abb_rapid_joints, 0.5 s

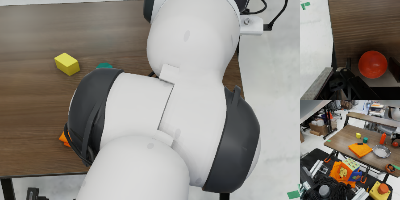R joints -18 67 1 -58 -1 125 -17, 736 -230 19, 0 0 -100, 0 100 0, 63. Camera 88 -87 930, 47 0 -88, 1 -100 0
MoveAbsJ [-17.9,67.0,0.6,-58.3,-1.3,125.4,-16.6], vmax, fine, tool0;
g_MoveTo 62.5;

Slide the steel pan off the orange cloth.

MoveAbsJ [-17.9,63.7,0.8,-60.7,-1.3,124.6,-16.6], vmax, fine, tool0;
g_MoveTo 62.3;
